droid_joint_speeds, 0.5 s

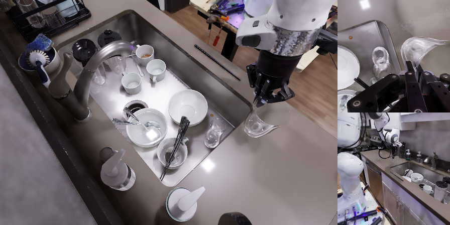R joints 15 20 13 -112 7 139 42, 563 317 124, 3 20 -98, 32 93 20, 7. Camera 903 339 536, -31 -34 -89, -74 67 0

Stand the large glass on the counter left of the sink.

[0.40, 0.41, -0.03, 0.69, -0.21, -0.23, 0.58, 1.00]
